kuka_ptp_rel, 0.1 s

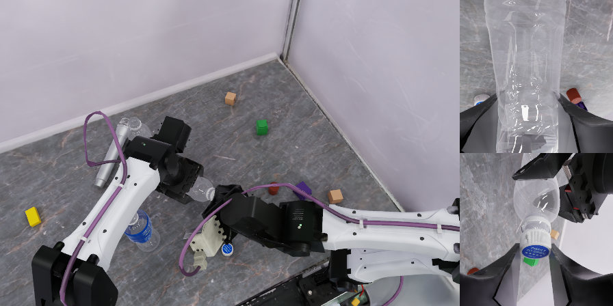R joints 54 64 44 -19 21 -63, 257 -100 185, 70 38 -60, 61 12 79, 29. L joints -44 128 118 -66 -1 -83, 335 -57 117, 19 -15 -97, 62 -75 24, 48. Camera -3 -2 848, 46 -21 -86, -42 -91 0

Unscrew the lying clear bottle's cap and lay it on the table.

R: PTP_REL {A1 0.39, A2 -0.65, A3 -0.28, A4 -0.13, A5 0.10, A6 -0.95}
R: GRIP(23.8)
L: PTP_REL {A1 0.00, A2 0.00, A3 0.00, A4 0.09, A5 0.00, A6 -0.01}
L: GRIP(43.9)
